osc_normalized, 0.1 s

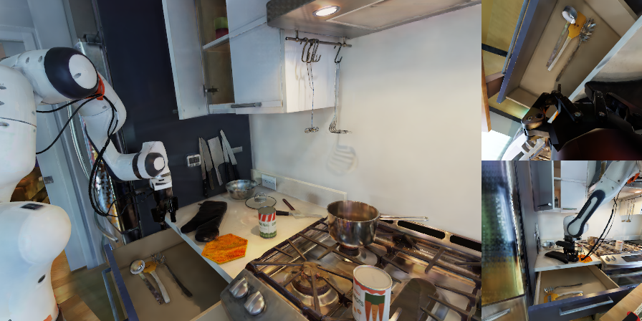R 477 241 88, -3 -7 -100, 95 32 -5, 62. Camera -8 -572 552, 75 62 -24, 62 -78 -8

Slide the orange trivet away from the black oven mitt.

[0.027, -0.045, 0.001, 0.002, 0.003, 0.024, -0.40]
